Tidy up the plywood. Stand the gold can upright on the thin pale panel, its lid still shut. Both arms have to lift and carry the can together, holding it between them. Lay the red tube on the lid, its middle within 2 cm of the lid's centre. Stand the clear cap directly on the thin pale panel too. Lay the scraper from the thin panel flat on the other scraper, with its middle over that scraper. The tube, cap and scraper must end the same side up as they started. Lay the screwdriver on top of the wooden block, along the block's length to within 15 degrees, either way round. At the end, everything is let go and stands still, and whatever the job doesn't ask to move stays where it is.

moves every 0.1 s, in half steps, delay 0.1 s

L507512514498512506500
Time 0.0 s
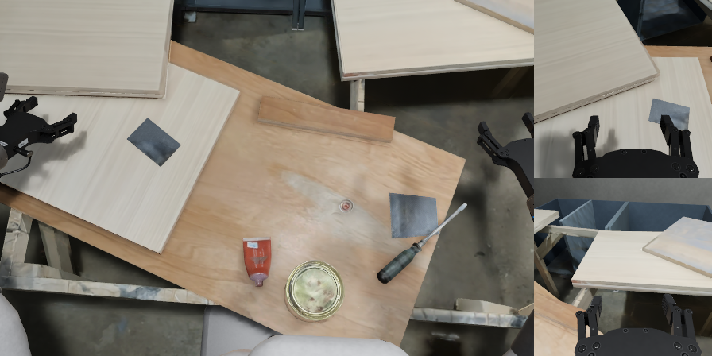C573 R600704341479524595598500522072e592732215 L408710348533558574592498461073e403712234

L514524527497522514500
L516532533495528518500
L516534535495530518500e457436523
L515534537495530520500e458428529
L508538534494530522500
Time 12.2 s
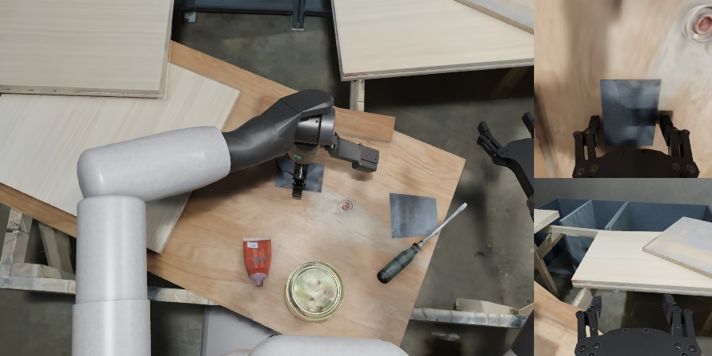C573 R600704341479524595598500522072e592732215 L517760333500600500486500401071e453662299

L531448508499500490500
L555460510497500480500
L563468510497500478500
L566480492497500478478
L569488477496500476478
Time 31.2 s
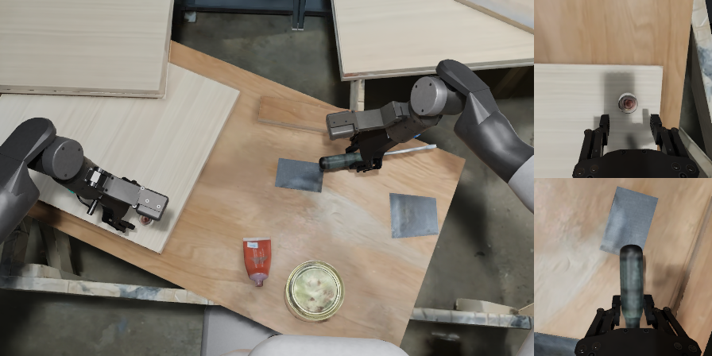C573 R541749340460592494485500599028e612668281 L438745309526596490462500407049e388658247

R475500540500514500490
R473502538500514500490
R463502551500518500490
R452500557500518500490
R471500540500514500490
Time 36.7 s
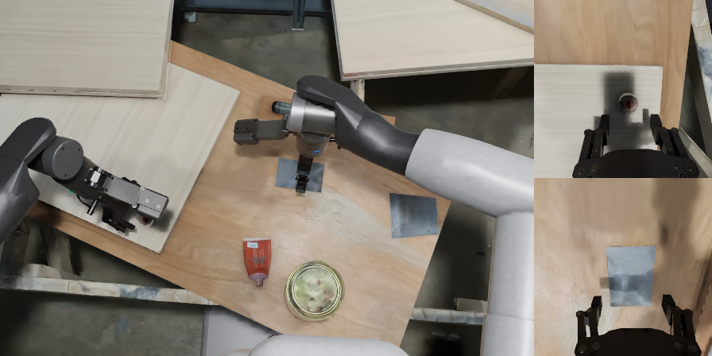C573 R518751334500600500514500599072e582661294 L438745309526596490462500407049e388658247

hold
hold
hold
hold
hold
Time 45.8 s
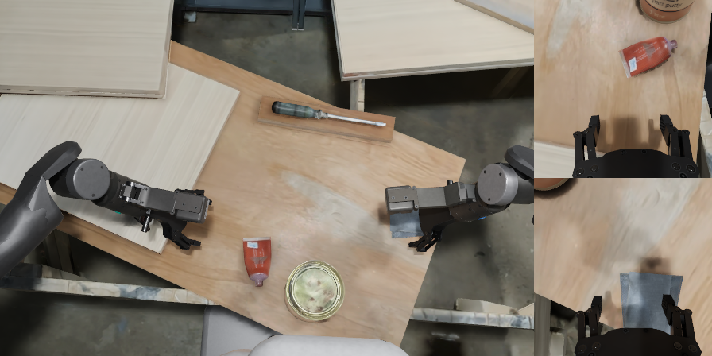C573 R568748304466594498495500600072e637656249 L473738302561579493477509403071e387660246

R485490481500494526500 L559492458496496474500
R489492483499496522500 L551496460494496476500
R487492483499496522500 L547498457494496476500
R483490481500494524500 L551496450496496474500e495520478
R487492483499496522500 L543498453495496478500
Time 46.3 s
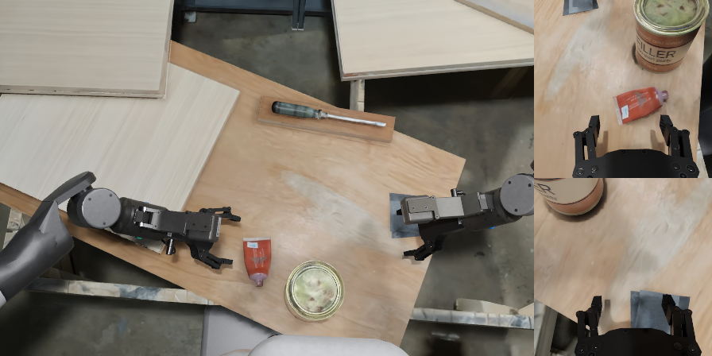C573 R564746299447585495489498599072e640659241 L487736293577563494483511402071e386662243

R485492481500498524500 L543500451495496478500
R482492477498498526500 L549498449496496474500
R487494481499498520500 L539500453495498478500
R482492475500500524500 L530500464495498484500
R474488468500502534500 L528500470497498486500
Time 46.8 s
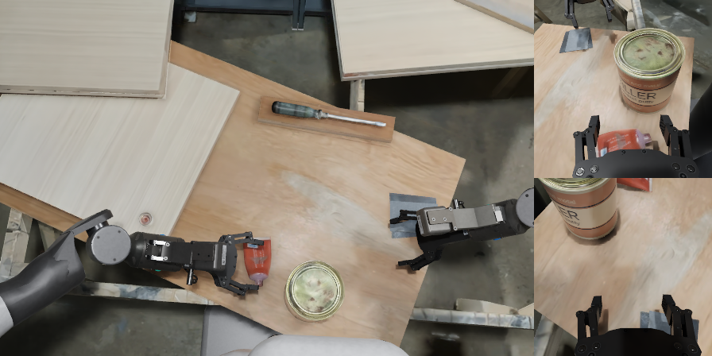C573 R560743294430571494486495599072e641662236 L498735282588546495489511401071e386665241

R471492462500504536500 L516500477497500492500
R471492462500506534500 L505502488
R469490458500510534500
R467490456498514532500
R480496469497508518500
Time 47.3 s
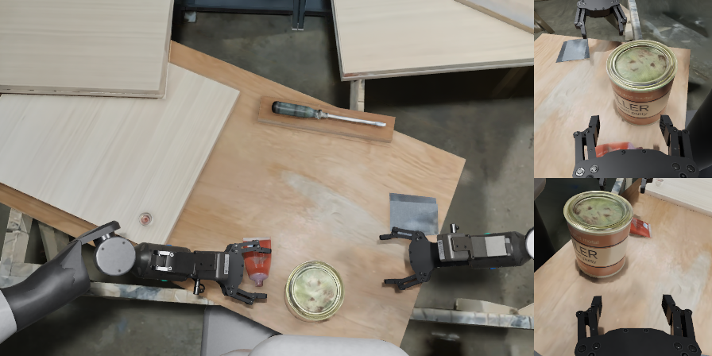C573 R552739285411545500494489599072e642664229 L501735279591542495490511401071e386665242

R482498475499508516500
R479494479501510518500
R482498471497508516500
R485496479499506514500
R489498483499506510500
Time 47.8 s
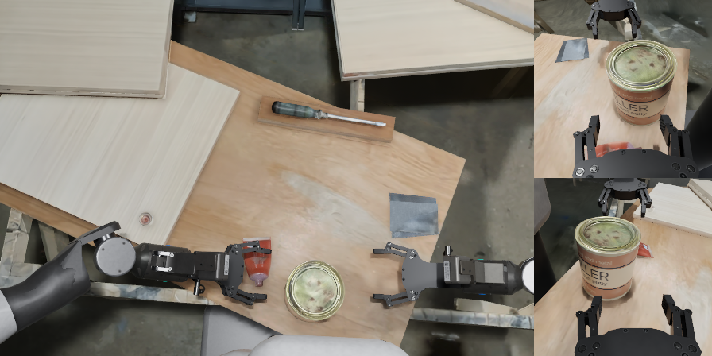C573 R548738280405531507503489599072e642665225 L501735279591542495490511401071e386665242

R489498485499504508500
R489498487499504508500
R491498489499504508500
R491498489501502508500
R489498489501502508500
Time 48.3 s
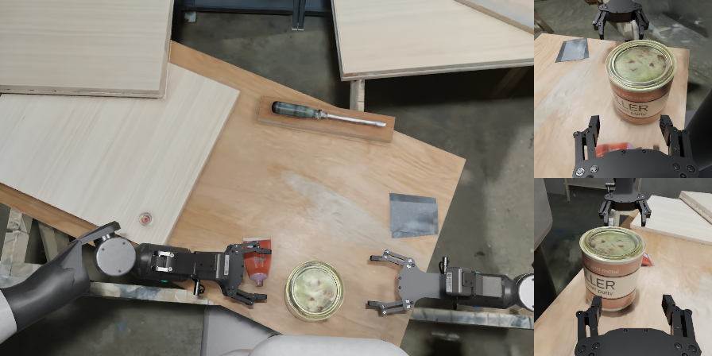C573 R545737277403524511508489599072e642666225 L501735279591542495490510401071e386665242

R493500490
R498502494e499506492
hold
hold
hold
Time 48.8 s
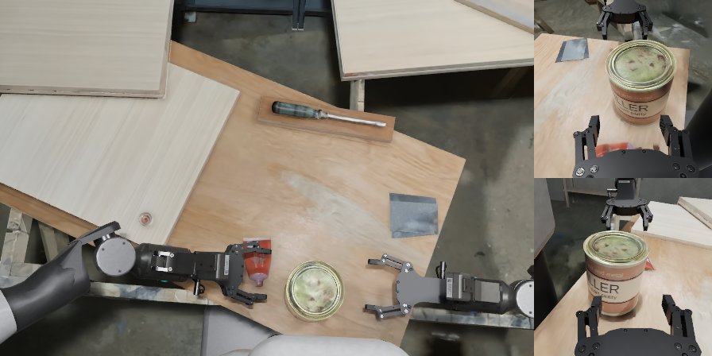C573 R544737275403521512510489599072e642667225 L501735279591542495490510401071e386665242

hold
hold
hold
R483502489 L511506489
R468506478 L520512477
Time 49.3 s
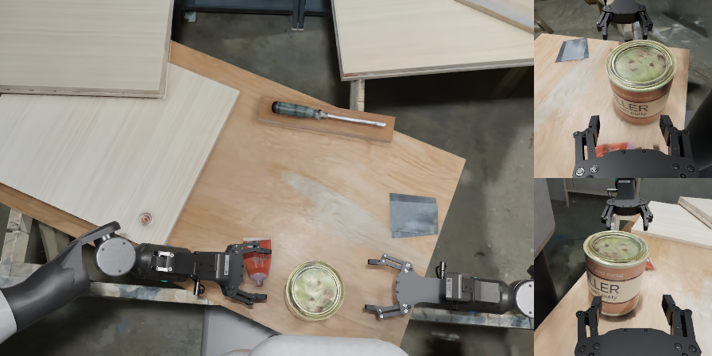C573 R544738275403521512510489599072e642667225 L502735279591542496490511401071e386665242

R477502482 L515508479
R477504488 L517508483
R473506492 L521510487
R473504488 L521510485
R479504489 L515508489
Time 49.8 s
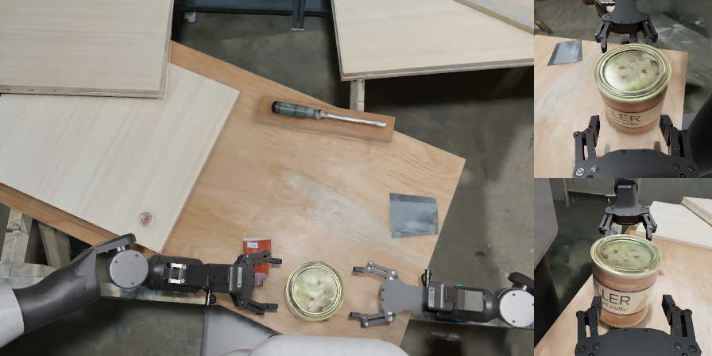C573 R537739272403521512510489599072e642668227 L507738274591542496490511401071e387666245

R487502493 L509506491e502512502
R488502497 L508504495e502512502
R488502501 L508504499
R486502499 L510504499
R488504501 L510506499
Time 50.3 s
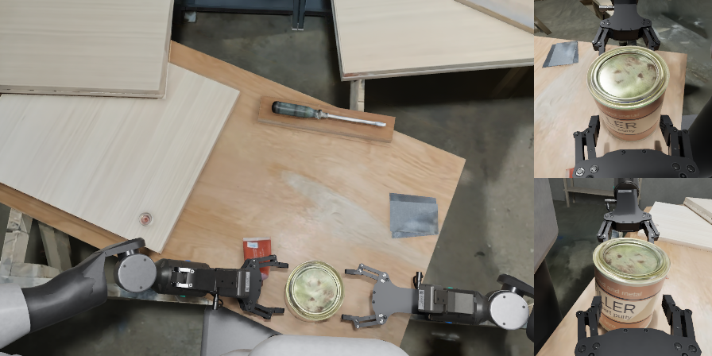C573 R534739271403521512510489599072e642669230 L509739273591542495490510401071e388668248

R488504501 L510506501
R490504501 L508506501
R494502498500500500494 L504502502500500500494
R498500498500500500494e499506492 L500500502500500500494
R500500500498500500489 L498500502500500500489
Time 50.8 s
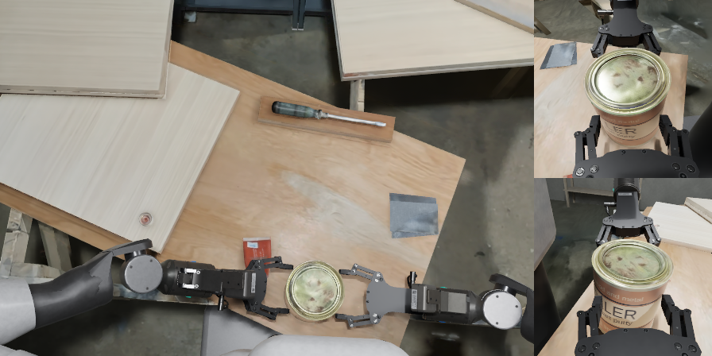C573 R532740271403521512510489599069e641670232 L511740273591542495490510401069e388669250

R500500500500500500489 L500500502500500500489
R498500500500500500489 L500500502500500500489
R498500500500500500489 L500500502500500500489
R498500498500500500494 L500500500500500500494
R498500498500500500494 L500500500500500500494
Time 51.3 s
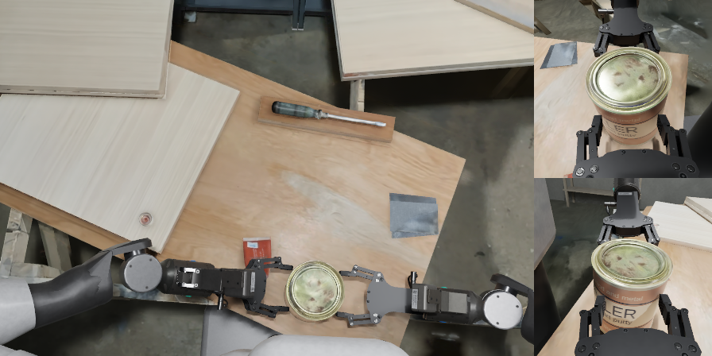C573 R532740271403521512510489599064e642670230 L511740273591542495490510401065e388669250

R498500498500500500494 L500500500500500500494
R498500498500500500504 L500500500500500500504
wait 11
R498490500500500500490 L500490500500500500490
R496482500 L500482500
R496470502500500502490 L504470502500500498488
R494460504500500504492 L506460506500500498491
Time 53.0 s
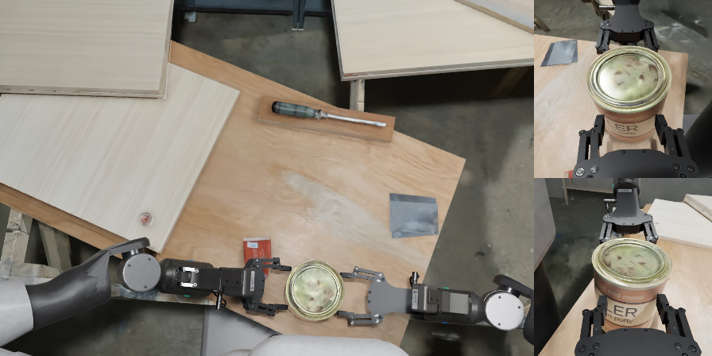C573 R532739271403523512510490599058e642669229 L510739273590543495490510401060e388668249

R494458524500498504493 L508458524502502498492
R495458540502498504494 L509458540502502496493
R494468534504498502504 L510468533504502496494
R493478519 L509478517504502498494
R493484511 L509482507502502498504
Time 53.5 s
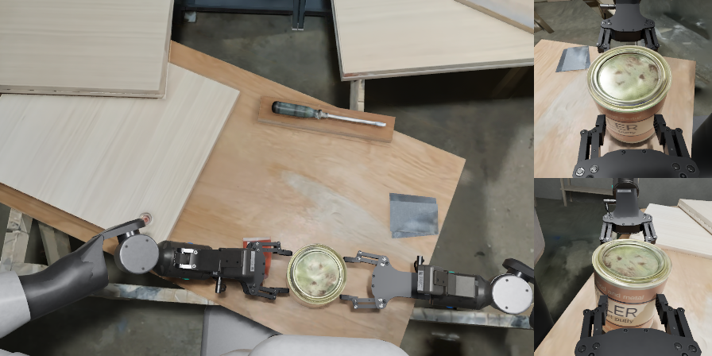C573 R533732278403523513510490599057e642668227 L511733280590543496491510401057e388667249

R493484509 L509482507
R493484509 L509482507
R493484509 L509482507
R492486505 L508484503
R494488500 L508488499
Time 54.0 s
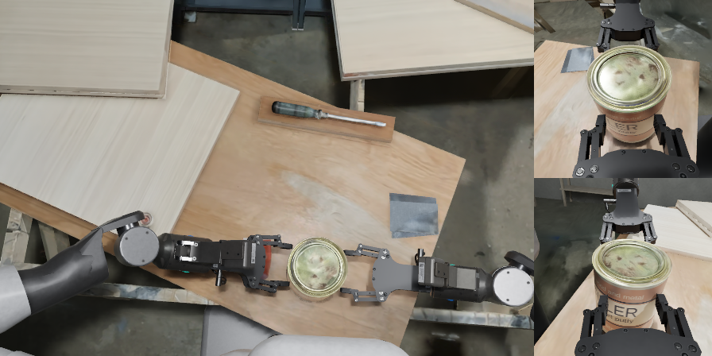C573 R533731280403523512510490599057e642668228 L511731282590543496491510401057e388666250

R494490498 L508490497
R492490499 L508488497
R492490499 L508488497
R492490499 L508488497
R492490499 L508488497
R492490499 L508490497
R492490499 L508490497
R492490499 L508488495
R492490499 L508488495
R492490499 L508488495
R492490499 L508488495
R492490499 L508488495
R489484519 L503482516
R487478539500496504500 L500476536500500496500
R484472559502494504500 L500470554502498496500
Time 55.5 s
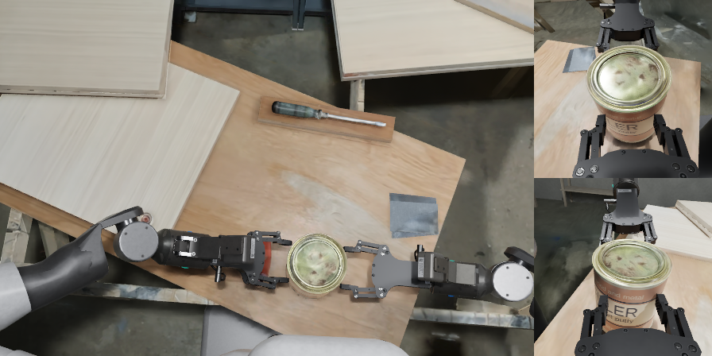C573 R533730283403522512510490599057e642668230 L510730285590543496491509401057e389666251

R482470565502494502500 L498468562504498498500
R484472557 L498470554504498498500
R476474556502496502500 L492472553502498498500
R468476560502494504500 L482474555502496496500
R470476554504494504500 L483476551
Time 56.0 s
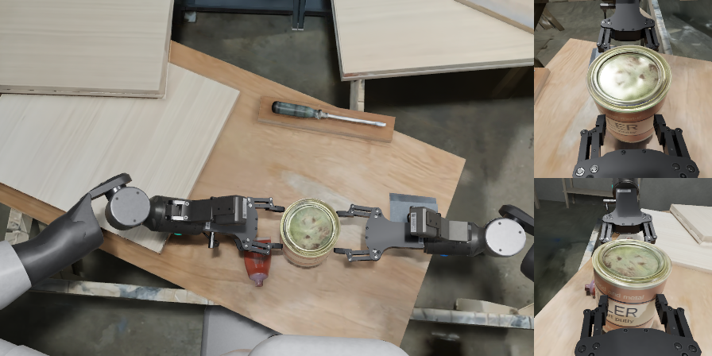C573 R529726298403522509507491599057e639669242 L507726299590543499495509401057e390665254

R459482547502492502500 L475480544502498498500
R445484548500492502500 L461482543502496498500
R449484540502494502500e473522550 L464482534e493508482
R446486534502494502500e471526546 L462484529502496496500e493510480
R436490532500492504500 L454488527500494496500
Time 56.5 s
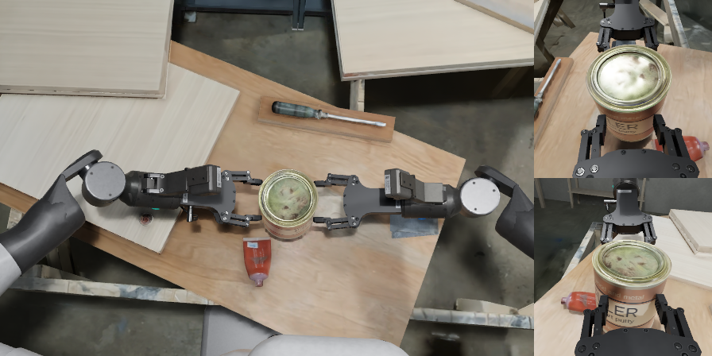C573 R520723310403523504502490599056e633672257 L497724310590543503499510400056e389665252

R444490526500494504500 L461490523
R441492524500494504500 L459490521502496498500
R432492527500492502500 L449490523502496498500
R443490522500494502500 L459490519502496496500
R443490520500494504500e462522535 L461490517502496496500
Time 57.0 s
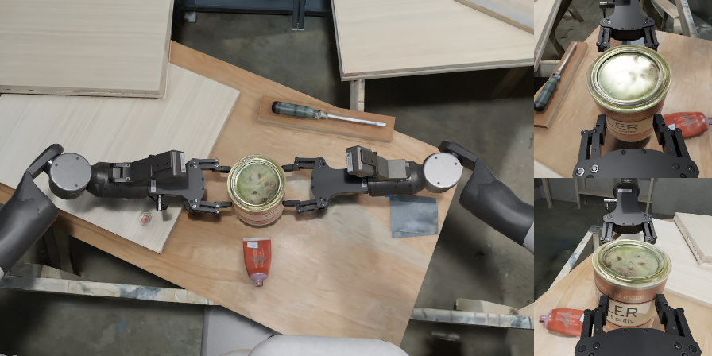C573 R506724317403523499497491600056e623676269 L483724316590544507504509400056e387665247

R431494521500494504500e451528539 L449492517500496496500
R441494516500496504500 L459494515
R443494516500494502500 L461494515502496498500
R431496517500492502500 L449496515502496498500
R443494512500494504500 L461494513
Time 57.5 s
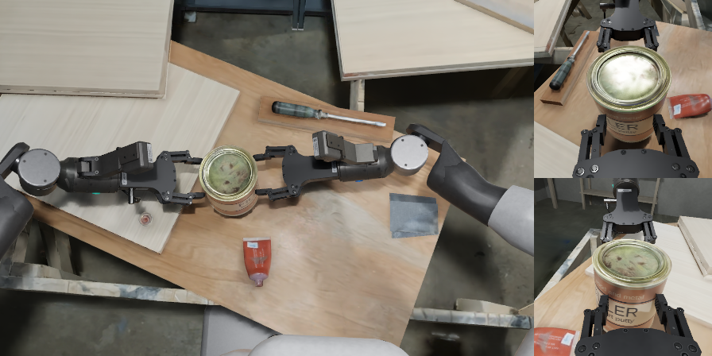C573 R493725323403523495492491599056e613681278 L470725321589543511508509401056e386665244

R443494512500496504500 L461494513500496496500
R431494517498494504500 L449496515500496496500
R441492512498494504500e449524521 L461496513
R443494512500494502500e447524518 L461496513502496498500
R429494517500494504500 L449498515502494498500
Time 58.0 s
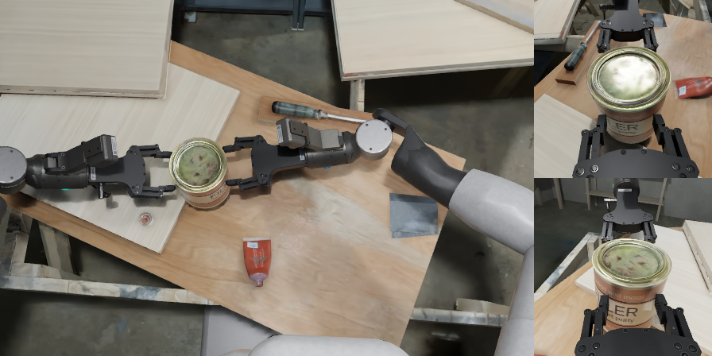C573 R480726327403523490488491599055e600684285 L457726324589543514512508401055e386665242

R441492512500496504500 L461496513
R441492512498496504500 L461496515502498498500
R431492515498494504500 L451496517500496498500
R441494512500494504500 L461498515
R451496511500496504500 L471500514502498498500
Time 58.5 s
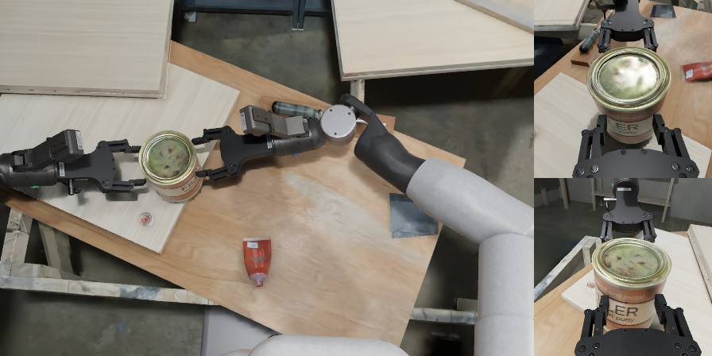C573 R466728331404523486484492598055e584687289 L443727327588543518517507402055e386665242

R453498509500496504500 L475502514e503512510
R454498507 L475502512502498498500e503514508
R464496504498496504500 L485500509
R476500500 L496506506
R484504499 L504510506
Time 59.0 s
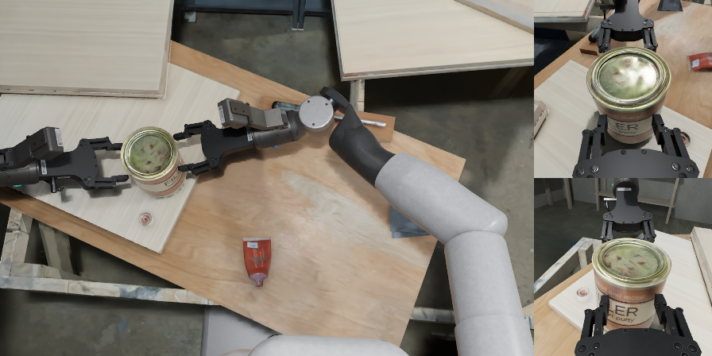C573 R458730334404523483481492598054e572689290 L435729329588543521520508402053e386667244

R488506495 L508510501
R488504495e489516493 L508508501
R488502495e489516493 L510506501
R488496497 L510500503
R488496495 L510502503
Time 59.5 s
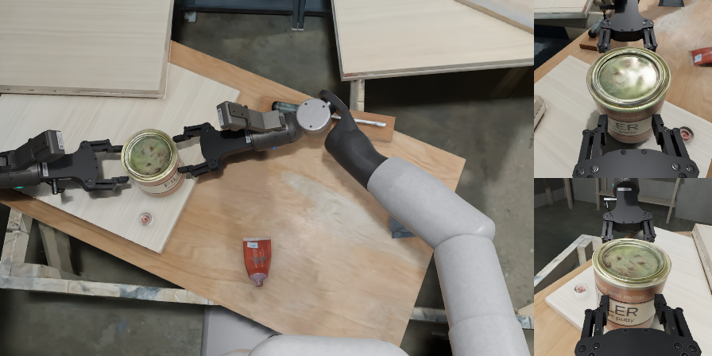C573 R457733335404523483481492598054e569692289 L434733329588543521520508402053e387668245

R490498495 L510504503
R490498495 L512502501
R490494495500500504519 L510498501500502498520
R488490495500500504519 L510496501500502498520
R492492495500498502512 L508496501502502498512
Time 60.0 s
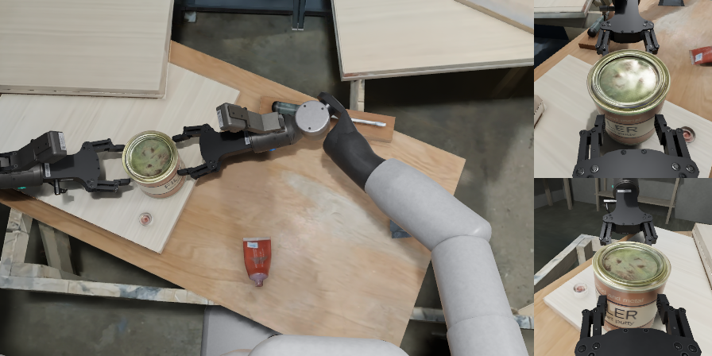C573 R456734334404522483481492598065e568693289 L435734330588543520519508402065e387669246

hold
hold
hold
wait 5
R518498505 L484484497
R539500507 L468468494
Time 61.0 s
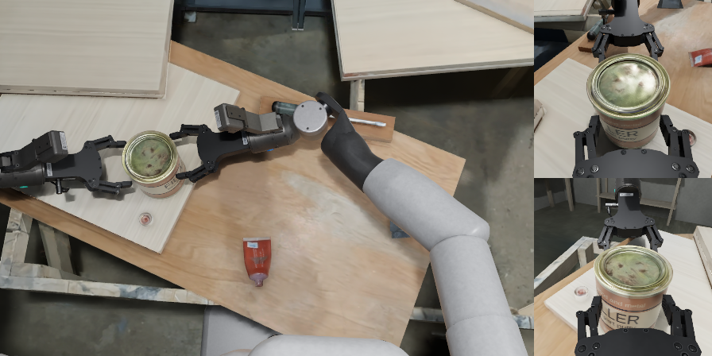C573 R456733334404521482480492598072e568693289 L435733329589542520518508402071e387668246

R559500516 L467458492504502506500
R569498517 L481456489507510512500
R551496515 L493464492507508510500
R549496515 L516476495509510511500
R559492514 L531486488511518517500
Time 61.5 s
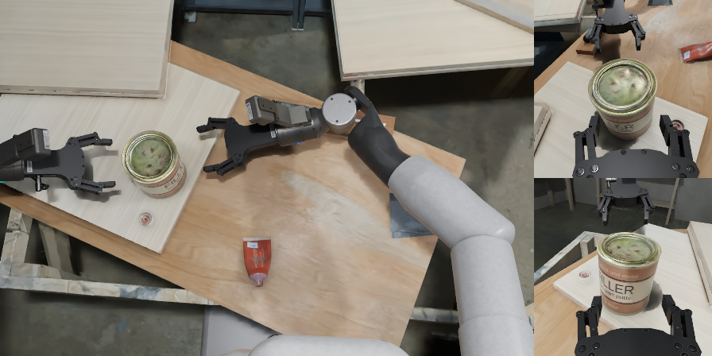C573 R469733337404521482480492598072e577692289 L431725327587548516511512401071e386666243

R557496518 L534484492511516513500
R555496516 L534484494509514513500
R563494516 L537488489509518517500
R557496520 L534486494511516513500
R557496520 L538486491511518515500
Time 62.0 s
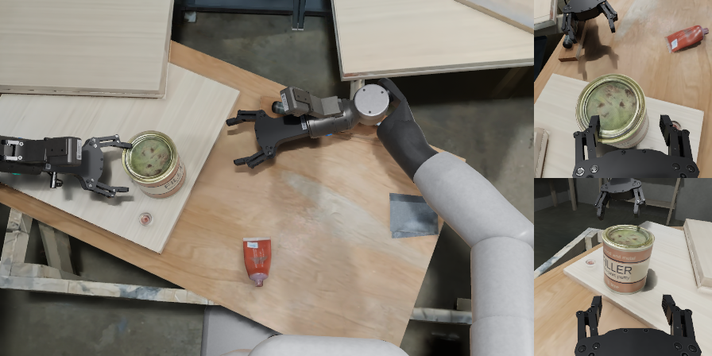C573 R484731341404521482480492598072e584690288 L440723324580559507493521402071e386665242

R565494518 L545488487513522519500
R547498517 L536486494511514511500
R529500512 L536488492509516513500
R524498506 L541492487511522521500
R519500509 L555488484515526521500
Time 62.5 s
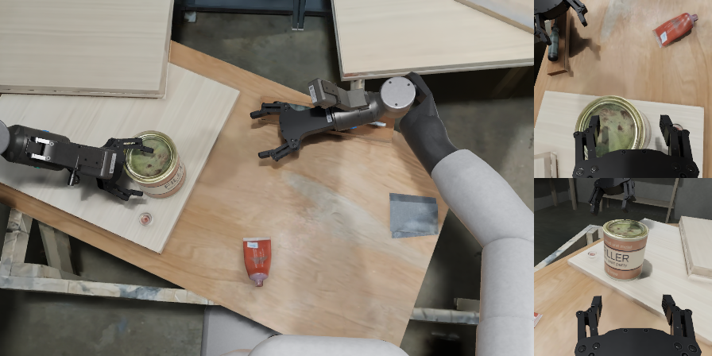C573 R495730343404521482480492598072e588690288 L448721322571570501474527407071e386664244

R508502505 L555492482515526521500
L555498480513528521500
L553502478513528521500
L552506474513528521500
L552510472513528521500
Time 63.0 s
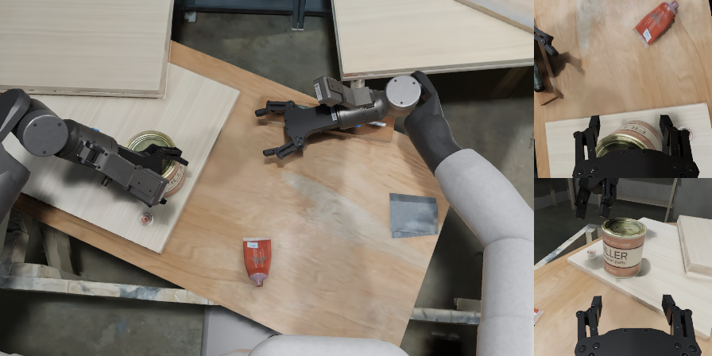C573 R496729344404521482480492598072e588689287 L460721317557582496450530419071e388663249

L550514471513528521500
L550518469513528521500
L550526465511530519500
L550530463511530519500
L547536461511530519500e525476544
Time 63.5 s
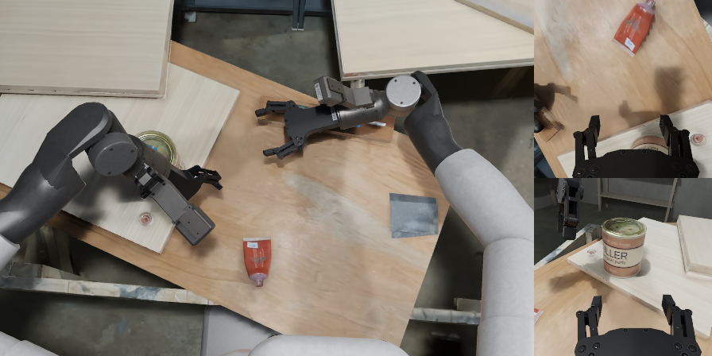C573 R496729344404521482480492598072e588689287 L473726309536593494424526441071e392661259

L545538457509532519500e529472548
L539540457509530521500
L541542457509530519500
Re502488504 L526528470505520512500
Re502488504 L526530470505518512500e535474538
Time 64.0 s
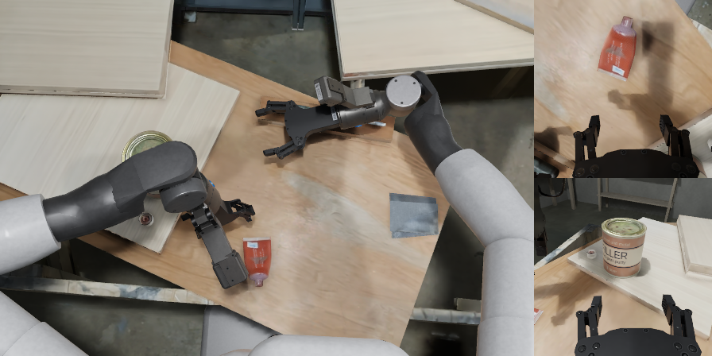C573 R496729344404520482481492598072e588689287 L484736300518598496408516464071e400657271

L530536470509522515500e549466549
L522526472507520512500
L518522477505516510500
L519524479505514510500
L520524477503514510500e550468535
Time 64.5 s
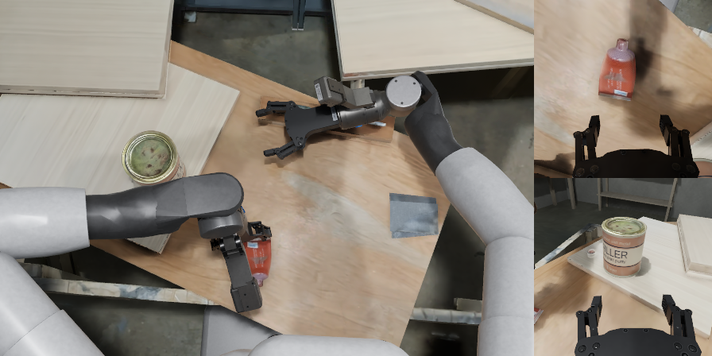C573 R497730344404521482480492598072e588688288 L490742295509600499403509478071e409653280

L515518481503512508500e548460527
L507512491507510508500
L507510491504506506500
L507508491502506504500
L505510492500506504500e529474510
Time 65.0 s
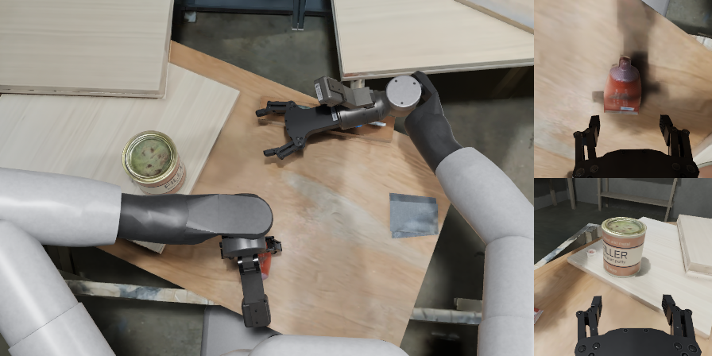C573 R497730344404521482480492598072e588688288 L494747290502600502401503488071e419648287

L505510492500504504500e531470510
L502506500504504504500
Re502488504 L504506498504504502500
Re502488504 L502504496
R502504498 Le510488501
